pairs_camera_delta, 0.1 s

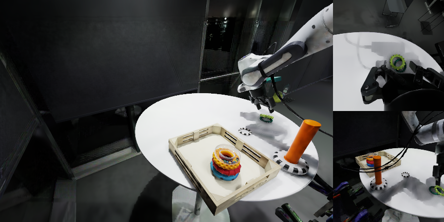R 590 -4 791, 53 81 26, 14 22 -97, 82. Camera 445, -4 -88 -48

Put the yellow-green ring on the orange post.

position x=+16 y=+28 z=+3 rotation rx=+4.1 ry=+0.9 rz=-1.7 grip=+1
